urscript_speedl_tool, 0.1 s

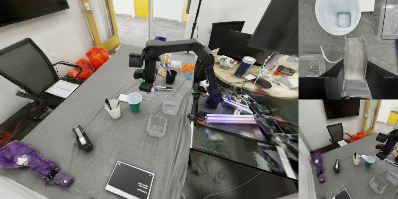R -3 475 520, -6 100 0, 25 2 97, 25. Camera 667, 0 74 67, 100 0 0

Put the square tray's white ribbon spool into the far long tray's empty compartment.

speedl(in_tool([0.002, 0.007, 0.002, 0.03, 0.00, 0.00]), a=5)
rq_move(195)
